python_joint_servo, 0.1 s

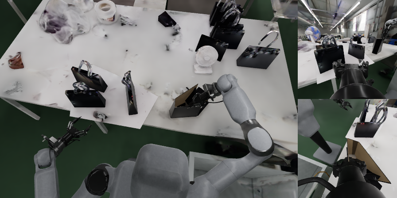R joints 55 48 -99 69 58 11 -82, 506 -168 191, -22 51 -83, 92 39 -1, 6. L joints 127 -60 -95 -116 -54 10 51, 297 450 175, 89 -36 -29, -37 -93 1, 88. Camera -3 -5 1269, 43 8 -90, 19 -98 0
right.servo_j([0.964, 0.843, -1.721, 1.209, 1.016, 0.187, -1.439])
right.gripper.move(0.006)
left.servo_j([2.210, -1.040, -1.659, -2.029, -0.944, 0.171, 0.898])
left.gripper.move(0.088)

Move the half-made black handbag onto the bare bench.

right.servo_j([1.004, 0.829, -1.719, 1.199, 1.030, 0.155, -1.474])
right.gripper.move(0.000)
